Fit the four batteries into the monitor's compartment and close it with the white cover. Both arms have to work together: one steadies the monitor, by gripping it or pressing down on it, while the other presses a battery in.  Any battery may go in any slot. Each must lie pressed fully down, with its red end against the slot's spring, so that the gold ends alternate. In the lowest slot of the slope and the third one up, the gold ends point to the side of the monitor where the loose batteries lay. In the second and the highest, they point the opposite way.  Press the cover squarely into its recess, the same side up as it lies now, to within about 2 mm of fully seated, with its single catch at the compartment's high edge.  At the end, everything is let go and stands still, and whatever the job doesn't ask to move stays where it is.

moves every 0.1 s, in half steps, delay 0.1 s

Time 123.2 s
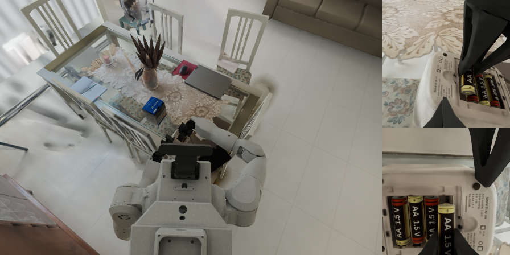C562 R489833415460592500419465546014e596768348 L478830408544535583588500452000e430806257

R495504490 L498520496
R498502493 L498520496
R498500496 L498520496
L498518496
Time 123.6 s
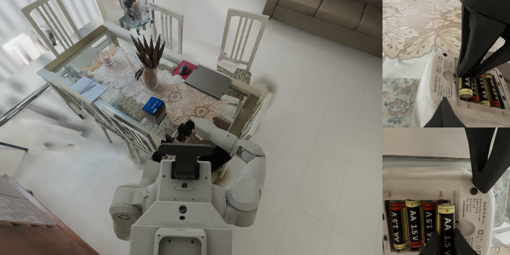C562 R488833414461592500419465546014e595768348 L478830408544535583588500452000e430806257

L498518496
L498520496
L498520496
L498518496
L498520496
L498520496
L498518496
L498518496
L498520496
L498520496
R500506500 L498518496
R500512500 L498518496
R500510500 L498520496
R500510500 L498520496
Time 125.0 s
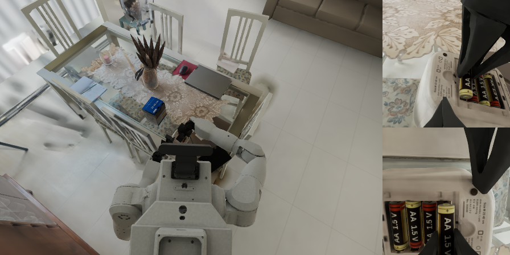C562 R488834414460592501419465547014e595768348 L478830408544535583588500452000e430806257

R498504499 L498520496
L498520496
L498520496
L498518496
L498520496
L498520496
L498520496
